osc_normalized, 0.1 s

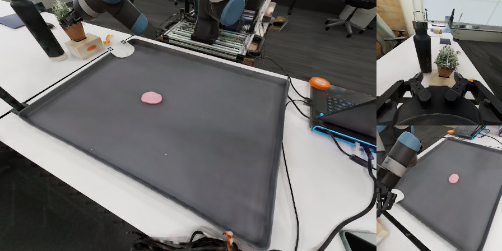R 476 -411 156, -2 -89 -46, -100 -1 6, 85. Camera 921 311 408, -55 -24 -80, -43 90 3

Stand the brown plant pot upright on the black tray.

[-0.024, -0.004, -0.017, -0.022, -0.012, -0.022, -1.00]
